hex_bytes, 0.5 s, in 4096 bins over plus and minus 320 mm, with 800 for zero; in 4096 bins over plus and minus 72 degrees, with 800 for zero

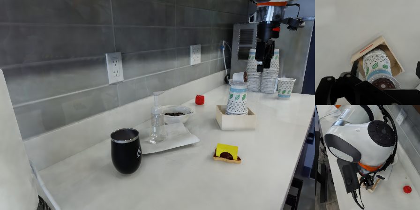R 391 133 776, 0 100 0, -65 0 -76, 88. Camera 368, -1 31 95, 100 4 0

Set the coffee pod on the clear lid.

done
